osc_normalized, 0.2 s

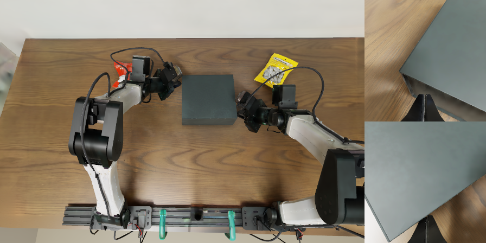R 356 -161 67, 36 54 -76, 84 -54 1, 0. L 486 66 65, 37 -74 -56, -90 -44 -1, 0. Camera 68 35 794, 34 2 -94, 1 -100 -2

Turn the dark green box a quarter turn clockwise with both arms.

[-0.071, 0.062, -0.008, -0.001, 0.000, -0.001, 1.00, 0.070, -0.060, 0.004, 0.000, 0.000, 0.000, 1.00]
